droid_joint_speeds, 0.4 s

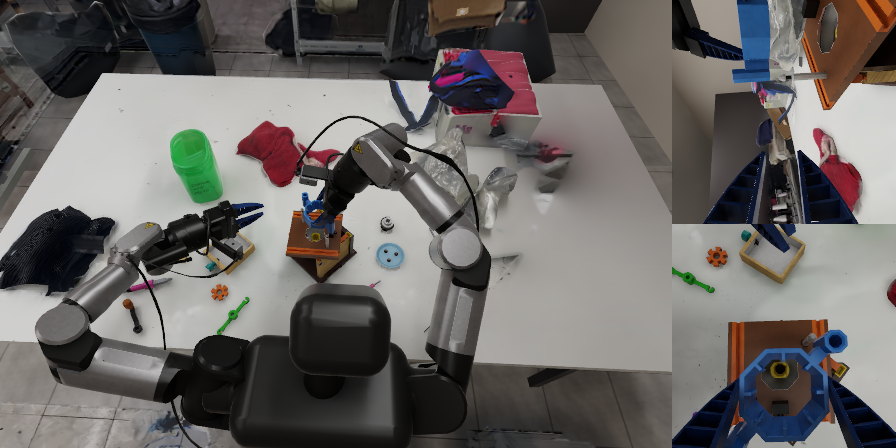R joints -122 -42 77 -54 50 -85 49, 443 44 241, 2 50 -86, 100 -5 0, 71. L joints 114 111 110 -109 21 -33 107, 455 211 219, 58 -79 -21, -15 15 -98, 27. Camera -130 -32 1051, 55 3 -83, 5 -100 0

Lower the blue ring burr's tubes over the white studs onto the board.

[-0.03, 0.00, 0.08, -0.06, -0.05, 0.07, 0.03, 0.70, 0.00, 0.00, 0.00, 0.00, 0.00, 0.00, 0.00, 0.73]
